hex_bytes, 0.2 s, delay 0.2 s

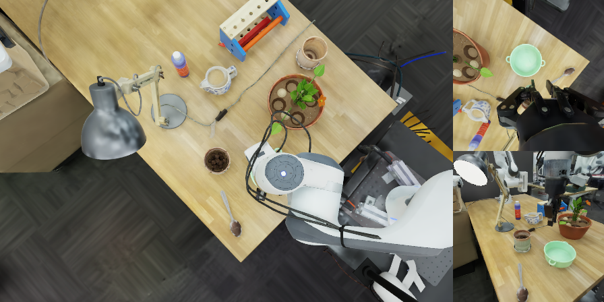R 115 830 -11, 2 100 -4, -30 -4 -95, 35. Camera 1051, 0 100 9, 100 0 0

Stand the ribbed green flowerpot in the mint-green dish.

6B78368718647E477B998
